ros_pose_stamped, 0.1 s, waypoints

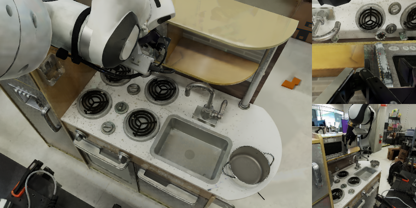R 750 8 344, 40 3 -91, -5 100 1, 47. Camera 282 -281 950, 45 26 -86, 50 -87 0
pose: {position: {x: 0.7502, y: 0.0080, z: 0.3440}, orientation: {x: -0.024, y: 0.978, z: 0.010, w: 0.207}}
gripper: {position: 0.0466}

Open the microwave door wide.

pose: {position: {x: 0.7654, y: 0.0077, z: 0.3308}, orientation: {x: -0.029, y: 0.978, z: 0.006, w: 0.205}}
gripper: {position: 0.0301}
